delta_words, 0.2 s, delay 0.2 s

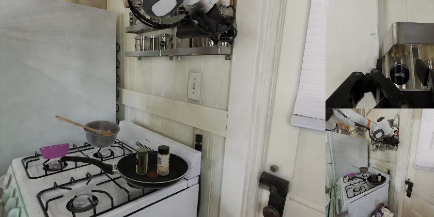R 209 -95 795, 58 50 64, -74 -1 68, 52. Camera 456, 1 19 98, 100 -4 0

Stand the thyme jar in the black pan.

R right 1 up 3 away 7 ccw 1 tipright 1 close 6
